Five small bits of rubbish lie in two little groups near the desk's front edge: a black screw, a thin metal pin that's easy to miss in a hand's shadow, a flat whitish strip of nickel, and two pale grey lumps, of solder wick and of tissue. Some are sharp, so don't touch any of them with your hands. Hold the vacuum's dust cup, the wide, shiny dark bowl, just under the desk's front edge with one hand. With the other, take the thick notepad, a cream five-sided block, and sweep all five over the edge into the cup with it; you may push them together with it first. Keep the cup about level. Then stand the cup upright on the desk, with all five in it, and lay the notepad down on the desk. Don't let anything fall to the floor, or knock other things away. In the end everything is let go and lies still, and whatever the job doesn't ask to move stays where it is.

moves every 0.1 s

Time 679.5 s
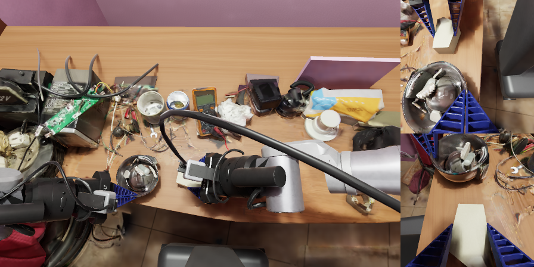C571 R484669276431572509514501599056e581572261 L450665264571570508492518402004e380553240

hold
hold
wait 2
L501505500
L500509500
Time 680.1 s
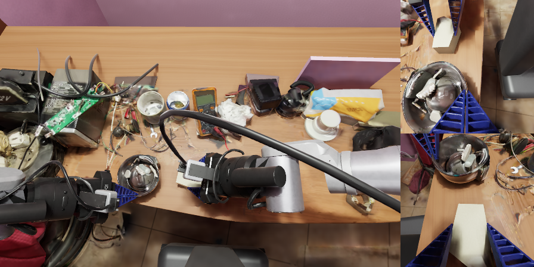C571 R484669276431572509514501599056e581572261 L450666264571570508492518402004e381554240

L500509499
L500507499
L500503500500499499519
L500500501500499499519
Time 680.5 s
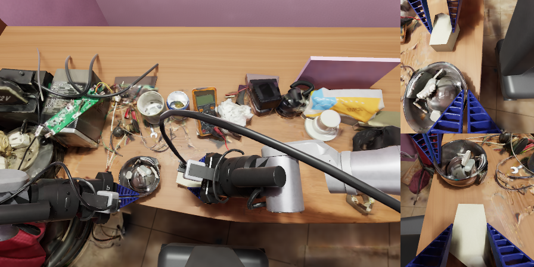C571 R484669276431572509514501599056e581572261 L450668264571570508493518402014e381556240

L500500500500500500514
hold
hold
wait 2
L500494499
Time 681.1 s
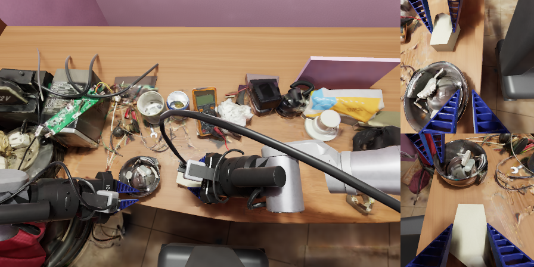C571 R484669276431572509514501599056e581572261 L450668264571570508493518402022e381555240

L500488499
L499485500
L500485500
L500486500
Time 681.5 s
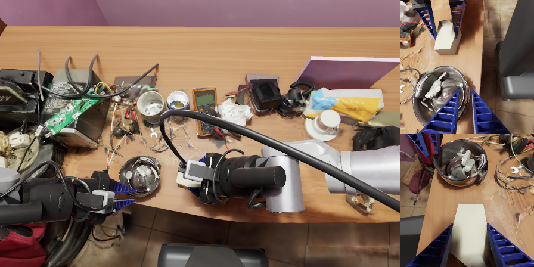C571 R484669276431572509514501599056e581572261 L450662264571570508493518402022e379551240

L500489501
L498489499
L496488496
L495487495
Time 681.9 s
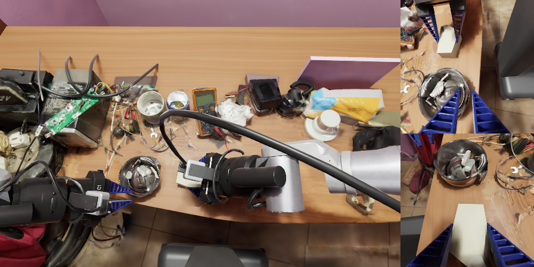C571 R484669276431572509514501599056e581572261 L449657262571570507493518402022e378546239

L496487495
L496487496
L496487496
L497491498
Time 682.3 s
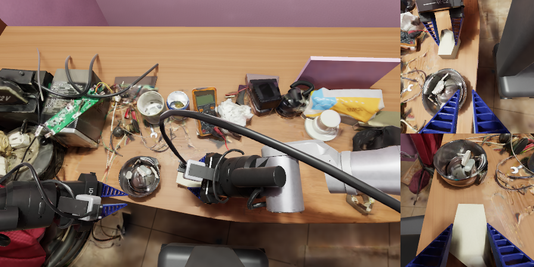C571 R484669276431572509514501599056e581572261 L447652260571570507493518402022e376541237

L499496500
hold
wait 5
R497487502
R493473504
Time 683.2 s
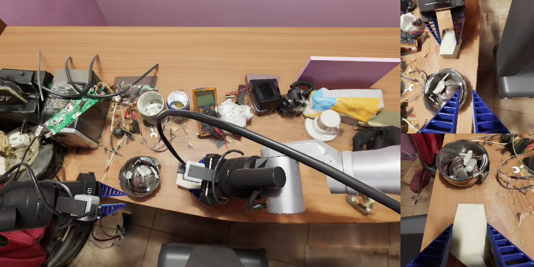C571 R484667276432572509514501599056e581572261 L447652260571570508493518402022e376540237

R489469508501501501490
R487473508
R482484510501503500490
R475491514501506500490
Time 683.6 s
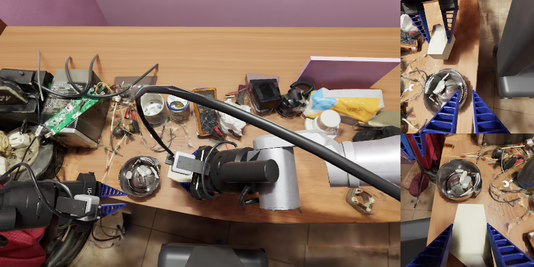C571 R478659279432573512518500598056e580570263 L447652260571570508493518402022e376540237

R468496514501507501490
R468499515500508501490
R472499514500508501490
R475498514501507500490
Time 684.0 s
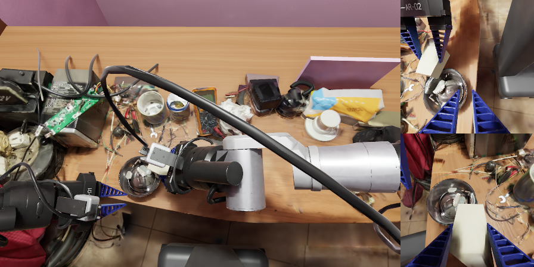C571 R466658284433572519528500596056e570577262 L447652260571570508493518402022e376540237

R478499512500506500490
R482498510500505501490
R487500506501504500490
R487500502
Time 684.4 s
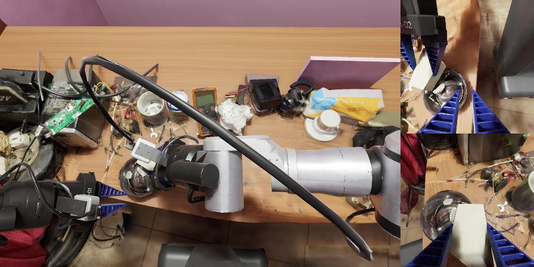C571 R459658286435572523534500594056e563580260 L447652260571570508493518402022e376540237

R491499501
R495499500
R496499497
R495499495
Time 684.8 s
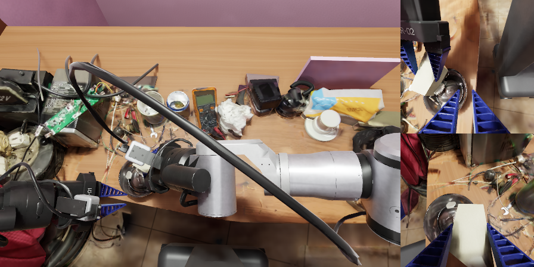C571 R456659285435572524534500594056e561581259 L447652260571570508493518402022e376540237

R497498498
R496498498
R495498496
R494498495
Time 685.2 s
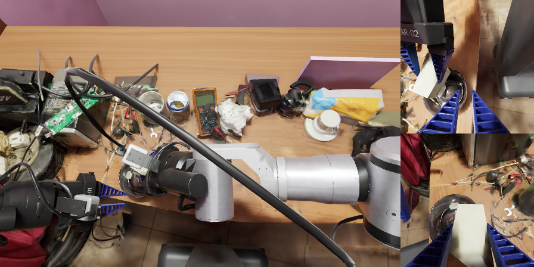C571 R455659283435572524534500594056e560582259 L447652260571570508493518402022e376540237

R496499496
R497498498
R499498500
R499498500
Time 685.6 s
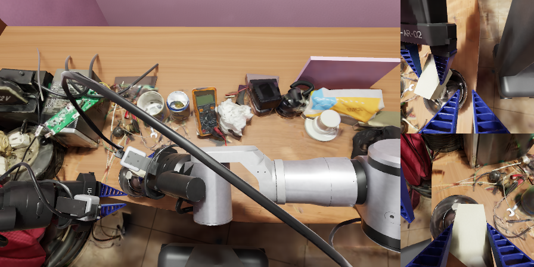C571 R455658282435572524534500594056e560582258 L447652260571570508493518402022e376540237

R499499501
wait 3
R498499498
R497499495
R497500493
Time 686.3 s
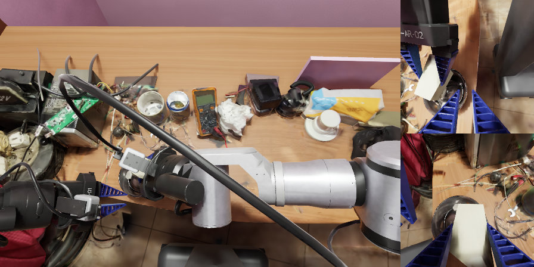C571 R454658281435572524534500594056e559583257 L447652260571570508493518402022e376540237

R497500492
R497500492
R497500494
R499500497
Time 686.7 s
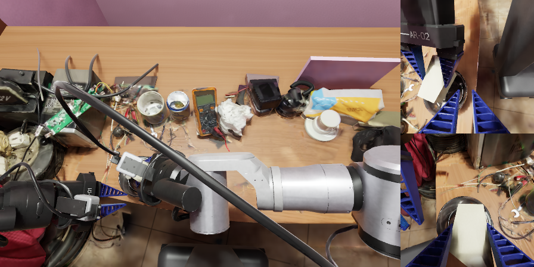C571 R453658279435572524534500594056e559584256 L447652260571570508493518402022e376540237

hold
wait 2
R515497499
R529494500
R524496501
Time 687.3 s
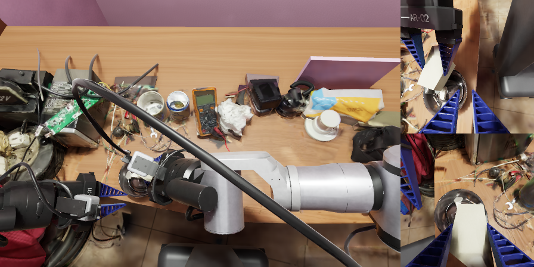C571 R460657279435572524534499594056e566582256 L447652261571570508493518402022e376540237

R522498499
R529499499
R536503501
R531501500
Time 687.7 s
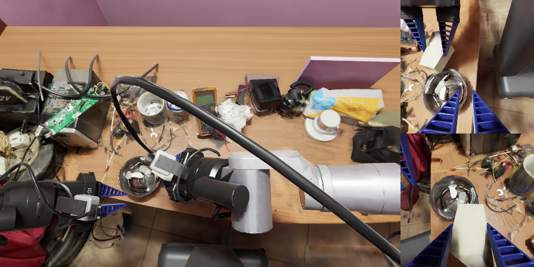C571 R472657280435572524534499594056e576580255 L447652261571570508493518402022e376540237

R531501500
R523510500
R514517499
R507524499
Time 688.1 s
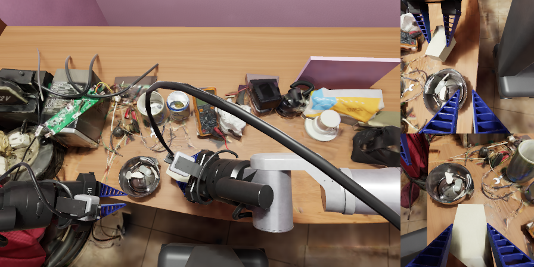C571 R479661280434572524534500594056e582578253 L447652261571570508493518402022e376540237

R504528501
R501523500
R501517500
R501508500500501500527
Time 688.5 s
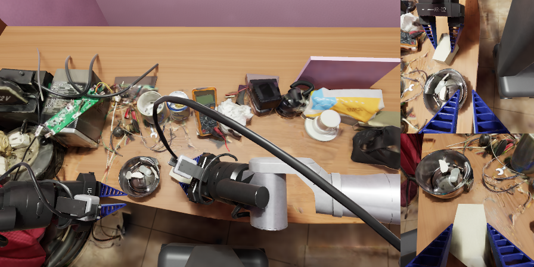C571 R480669280435572524534500594059e579581251 L447652261571570508493518402022e376540237

R501503500500501500527
R501501500500500500519
hold
hold
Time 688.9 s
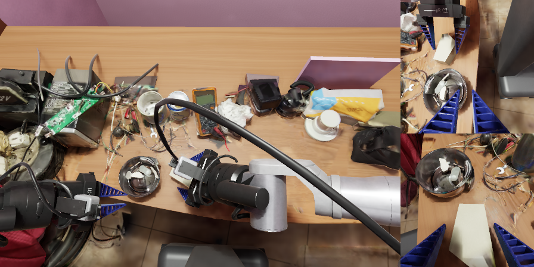C571 R480669279434572524535500594081e580581251 L447652261571570508493518402022e376540237

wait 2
R502486501
R504471501
R503461500
R502458500
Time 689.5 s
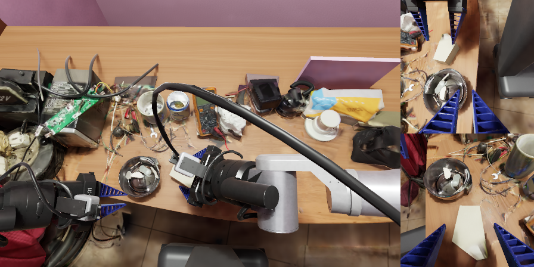C571 R482659279435572524535500594081e584577253 L447652261571570508493518402022e376540237

R500474500
R499490501
hold
hold
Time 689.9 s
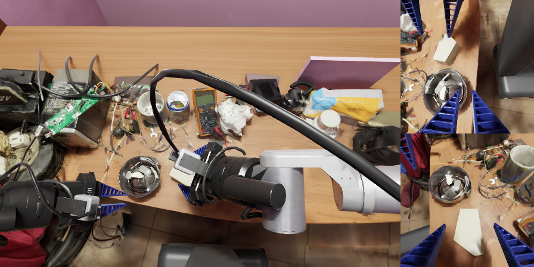C571 R482654279435572524534500594081e586575253 L447652261571570508493518402022e376540237

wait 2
R498507500500499502500
R496515500501498505500
R496525500502498506500
R496530499502498506500
